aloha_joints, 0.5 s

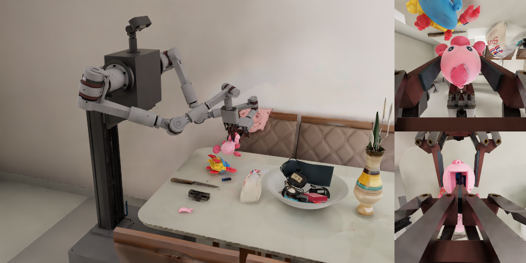R joints 159 -114 -129 -49 42 96 -28, 472 193 194, 5 34 -94, 99 -16 0, 0. L joints -116 -99 62 -83 -58 127 -93, 473 212 172, -15 -94 -29, 99 -16 0, 64. Camera 944 -1678 926, -32 88 -34, 94 34 0
[-2.033, -1.736, 1.086, -1.443, -1.007, 2.221, -1.617, 0.81, 2.778, -1.994, -2.252, -0.855, 0.726, 1.677, -0.486, 0.00]

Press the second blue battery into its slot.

[-2.035, -1.737, 1.087, -1.441, -1.002, 2.221, -1.616, 0.28, 2.791, -2.016, -2.258, -0.810, 0.721, 1.649, -0.503, 0.00]
